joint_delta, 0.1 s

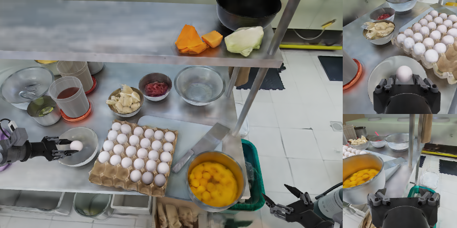R joints -152 48 114 121 66 -21 -46, 298 -444 146, 76 34 -56, 38 -92 -3, 89. L joints 61 26 -5 -116 -76 6 25, 437 290 100, 47 -50 -72, -79 -61 -9, 43. Camera 58 -122 882, 58 4 -81, 6 -100 0

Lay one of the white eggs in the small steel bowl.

R500500500500500500500501 L560446466521542495478489
